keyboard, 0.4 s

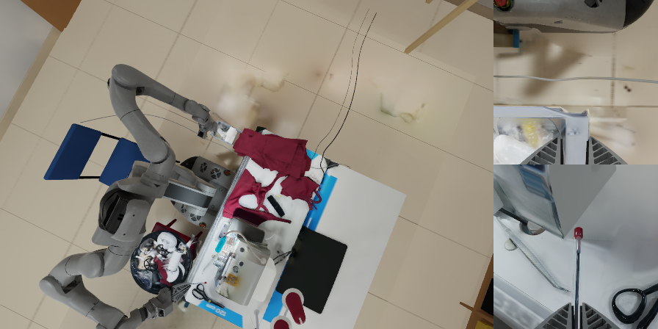R -343 1105 -634, 61 79 7, 12 0 -99, 5. L -236 1237 316, 0 100 1, -91 0 42, 20. Camera 1206, 0 100 7, 100 0 0

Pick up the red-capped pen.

R> x3 L> a9 w4 x4
